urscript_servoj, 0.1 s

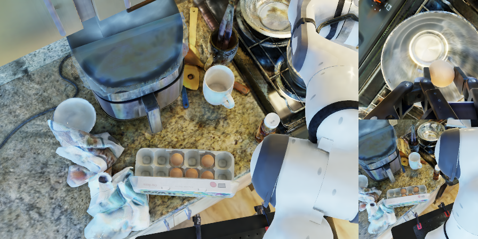R joints -16 22 -15 -97 4 118 2, 572 -321 203, -1 -3 -100, 56 83 -3, 36. Camera 78 173 1284, 32 -6 -95, -18 -98 0
servoj([-0.2806, 0.3774, -0.2602, -1.6893, 0.0662, 2.0586, 0.0284])
rq_move(150)

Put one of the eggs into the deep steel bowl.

servoj([-0.3025, 0.4422, -0.2423, -1.6001, 0.0990, 2.0240, -0.0266])
rq_move(180)
